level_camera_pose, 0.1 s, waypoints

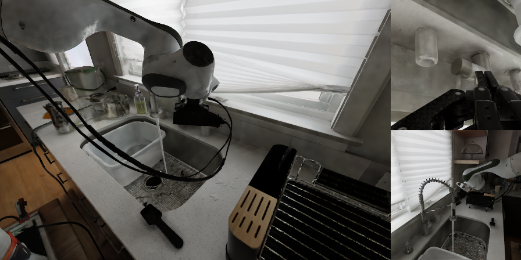R -24 303 608, -8 76 65, -100 -10 0, 0. Camera 479, -1 52 85, 100 2 0
R494576402492576565400490500000

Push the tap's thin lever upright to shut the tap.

R504576417487567573401494488000
